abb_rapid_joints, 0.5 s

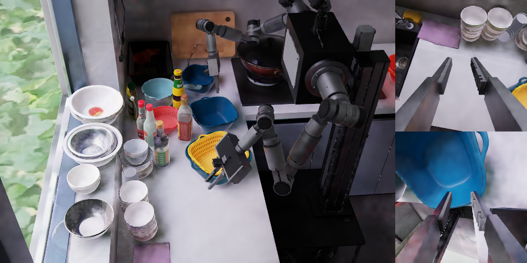R joints 133 -57 -108 -84 65 118 32, 414 -325 146, -13 33 -94, -15 -94 -31, 27. L joints -110 -85 112 -143 6 129 -30, 516 412 296, 57 7 -82, 21 -98 6, 27. Torso joints 621. Base. Camera 629 1560 1569, -5 -74 -67, -100 6 0
T_ROB_R: MoveAbsJ [133.1,-56.7,-107.9,-84.2,65.2,118.4,31.6], vmax, fine, tool0;
T_ROB_R: g_MoveTo 26.7;
T_ROB_L: MoveAbsJ [-110.3,-85.3,112.1,-142.8,6.4,128.9,-30.5], vmax, fine, tool0;
T_ROB_L: g_MoveTo 26.6;
Set_torso [621.0];
Set_base [0.0,0.0,0.0];

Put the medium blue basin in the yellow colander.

T_ROB_R: MoveAbsJ [131.5,-51.5,-102.7,-81.4,68.7,121.9,28.3], vmax, fine, tool0;
T_ROB_R: g_MoveTo 26.9;
T_ROB_L: g_MoveTo 27.4;
Set_base [0.0,0.0,-0.2];
